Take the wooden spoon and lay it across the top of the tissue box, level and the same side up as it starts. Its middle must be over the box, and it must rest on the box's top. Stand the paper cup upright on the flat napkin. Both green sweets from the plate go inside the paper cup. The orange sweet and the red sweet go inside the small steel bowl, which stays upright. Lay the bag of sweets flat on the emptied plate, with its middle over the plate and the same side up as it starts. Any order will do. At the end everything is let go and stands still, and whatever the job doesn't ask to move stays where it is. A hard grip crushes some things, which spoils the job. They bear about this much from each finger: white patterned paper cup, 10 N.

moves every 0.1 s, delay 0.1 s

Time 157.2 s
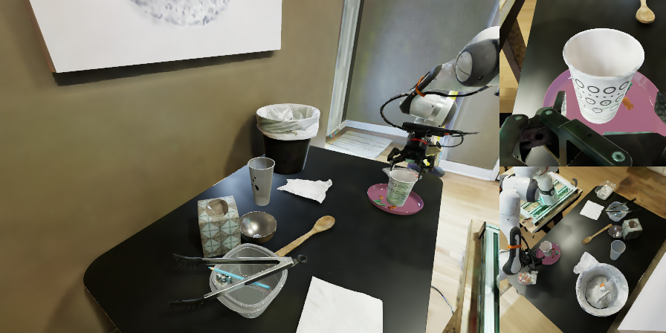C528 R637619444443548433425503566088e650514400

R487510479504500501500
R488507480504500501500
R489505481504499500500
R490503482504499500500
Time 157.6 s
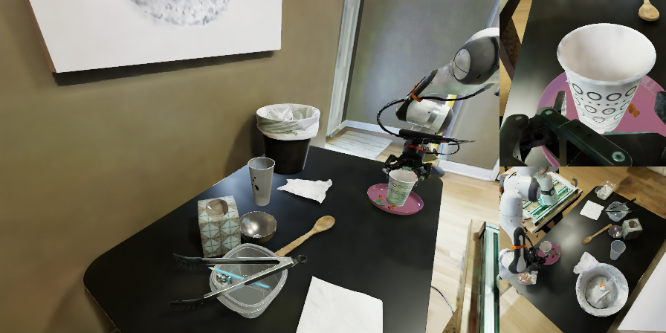C528 R634623440442548434425503567088e648512400

R492501485504499500500
R493501486504499501500
R494501487505499501500
R495502488505499501500
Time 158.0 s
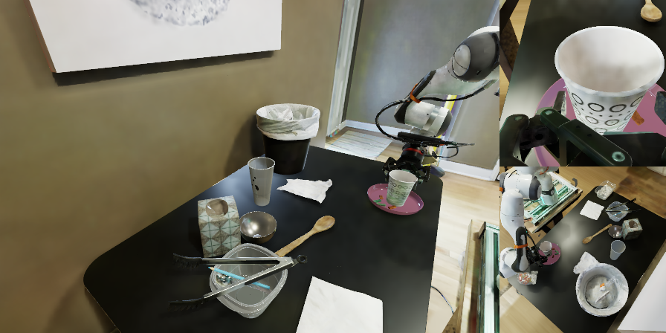C528 R632624437442548434426503567088e647511400

R495502488504498500500
R494502487504498500500
R495501489504498500500
R496500490504498500500
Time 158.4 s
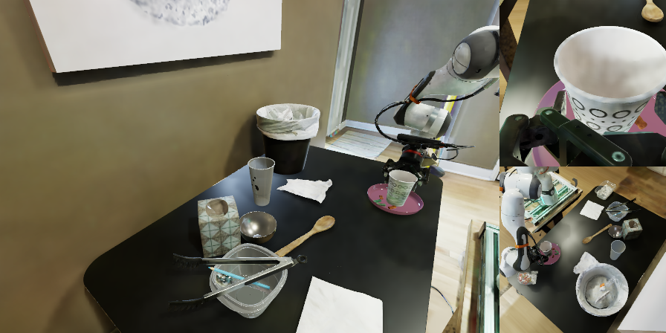C528 R630625436442548434426503567088e647510400

R498499492504499500500
R499498493504499500500
R500498494504499500500
R500498494504499500500
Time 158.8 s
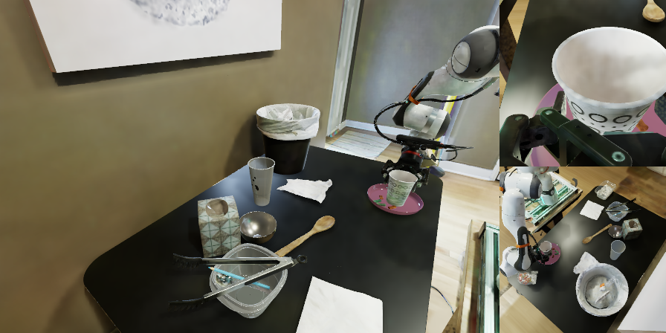C528 R630625436442548434425502567088e646509399

R500498493503499501500
R499499492
R500501492
R500502494
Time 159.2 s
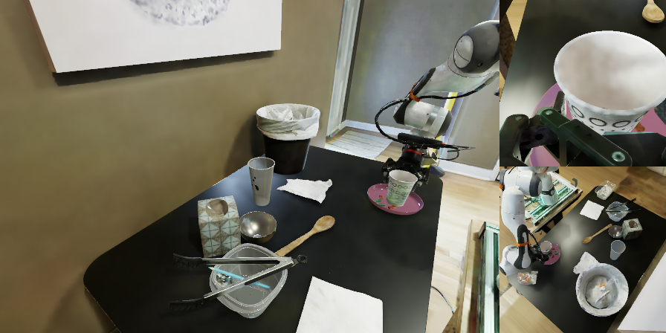C528 R630624435442550435425499566088e646506399

R501503496
R501502499
R501501501
R501501502
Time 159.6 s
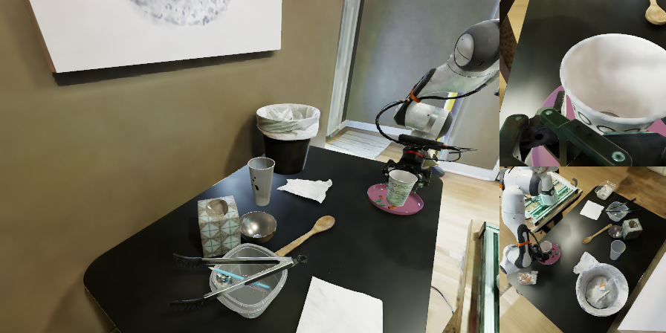C528 R630625433442549435425500566088e646505398

R501500502
R501500502
R500500502
R500500502
R500500502
R500500502
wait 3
